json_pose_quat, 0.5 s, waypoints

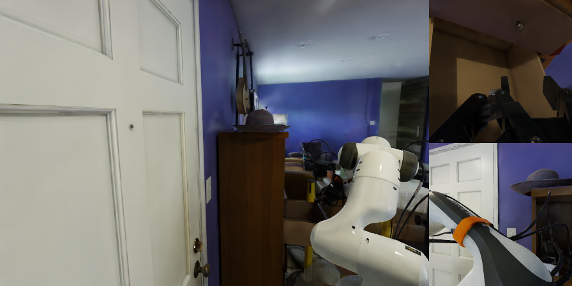R 733 129 -415, 25 86 -46, 84 5 55, 44. Camera -623 96 101, 87 47 -13, 47 -88 -3
{"arm": {"position": [0.733, 0.129, -0.415], "rotation": [0.161, -0.478, -0.706, -0.496], "gripper": 0.044}}

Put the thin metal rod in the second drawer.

{"arm": {"position": [0.686, 0.300, -0.297], "rotation": [0.443, -0.491, -0.635, -0.399]}}
